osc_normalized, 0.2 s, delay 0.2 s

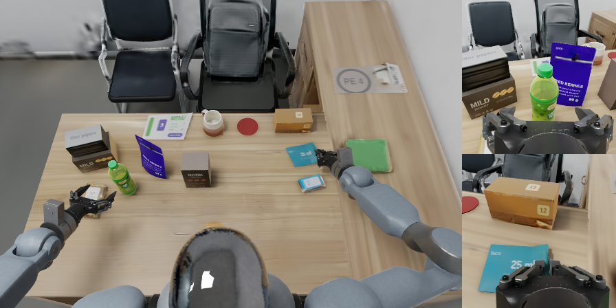R 642 -359 30, 75 21 -63, 27 -96 0, 9. L 412 417 187, 79 -21 -57, -26 -97 0, 95. Camera -41 -21 1197, 50 1 -87, 0 -100 -1

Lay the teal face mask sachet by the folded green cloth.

[0.009, -0.013, -0.008, 0.000, 0.000, 0.000, 1.00, 0.000, 0.000, 0.000, 0.000, 0.000, 0.000, -0.83]
